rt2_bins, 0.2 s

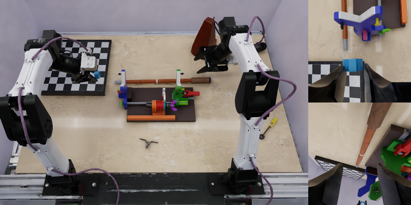R 462 -197 120, 19 29 -94, -96 -15 -24, 56. L 373 215 185, 14 -79 -60, -97 1 -25, 27. Camera -165 -13 957, 48 1 -88, 0 -100 -1

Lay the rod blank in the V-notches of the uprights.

0 129 127 123 128 134 122 91 128 128 128 128 128 128 209
